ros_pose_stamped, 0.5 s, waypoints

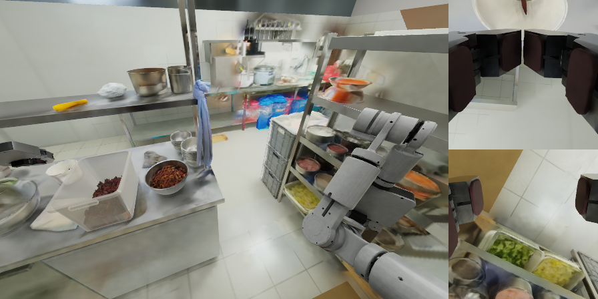R 360 -452 60, 1 -1 -100, 66 75 0, 101. L 677 942 175, 66 28 -70, -42 91 -2, 14. Base. Camera 54 -1 683, 82 1 -58, 0 -100 -1
right_pose: {position: {x: 0.3598, y: -0.4517, z: 0.0597}, orientation: {x: 0.356, y: 0.935, z: -0.004, w: 0.005}}
right_gripper: {position: 0.1010}
left_pose: {position: {x: 0.6771, y: 0.9421, z: 0.1752}, orientation: {x: -0.200, y: 0.899, z: 0.073, w: 0.383}}
left_gripper: {position: 0.0142}
base: {forward: 0.0000, left: 0.0000, turn_left: 0.000}

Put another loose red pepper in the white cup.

right_pose: {position: {x: 0.3596, y: -0.4520, z: 0.0597}, orientation: {x: 0.356, y: 0.934, z: -0.004, w: 0.005}}
left_pose: {position: {x: 0.5272, y: 0.9017, z: 0.2452}, orientation: {x: -0.166, y: 0.924, z: 0.058, w: 0.339}}
left_gripper: {position: 0.0137}
base: {forward: 0.0001, left: 0.0000, turn_left: 0.002}
